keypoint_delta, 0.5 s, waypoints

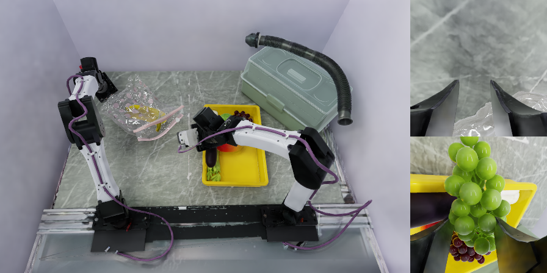R 31 834 505, -32 84 44, -25 -52 81, 50. L -415 889 738, -10 84 54, 80 -25 54, 40. Camera 942, 1 86 51, 100 -1 0

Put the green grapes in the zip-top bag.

R442517498425427564438454477 L500500500503499502496501497
